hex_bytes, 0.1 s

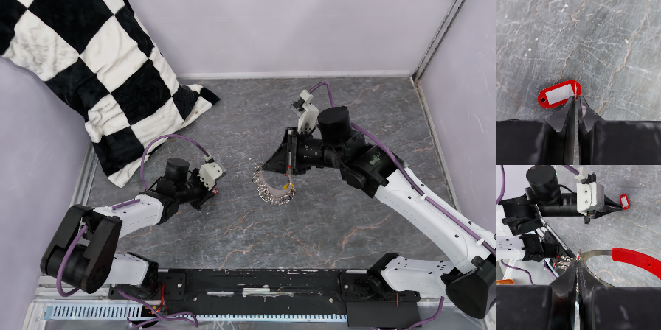R 26 678 384, -82 44 37, 57 68 45, 2. L -137 936 433, 59 65 48, 60 6 -80, 1. Camera 963, -3 87 49, 100 3 0

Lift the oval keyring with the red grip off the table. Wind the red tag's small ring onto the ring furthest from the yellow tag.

800800800800800800FFF7F28097F77FC7F27FAFFF
